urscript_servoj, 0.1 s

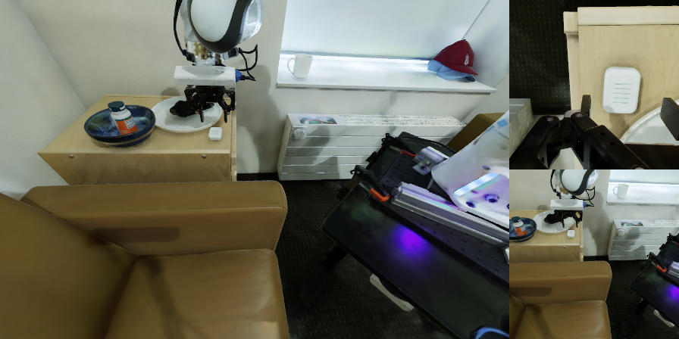R joints 25 44 1 -95 -2 139 67, 610 298 32, -1 0 -100, 67 75 -1, 70. Camera 157 572 353, 47 -50 -72, -69 -73 5
servoj([0.4350, 0.7760, 0.0179, -1.6519, -0.0358, 2.4187, 1.1774])
rq_move(53)

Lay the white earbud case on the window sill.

servoj([0.4321, 0.8075, 0.0189, -1.6356, -0.0360, 2.4390, 1.1737])
rq_move(52)
